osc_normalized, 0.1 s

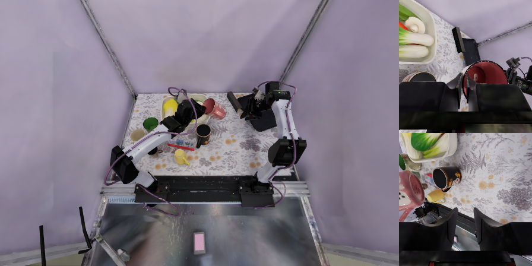R 346 -234 253, 35 50 -79, 3 -85 -52, 35. L 361 3 316, 87 -37 -32, -2 -67 74, 8. Camera -181 11 972, 51 1 -86, 1 -100 -1

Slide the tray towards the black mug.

[0.034, -0.041, -0.050, -0.060, -0.008, 0.040, 0.21, 0.012, 0.009, -0.013, 0.077, 0.010, -0.017, 0.99]
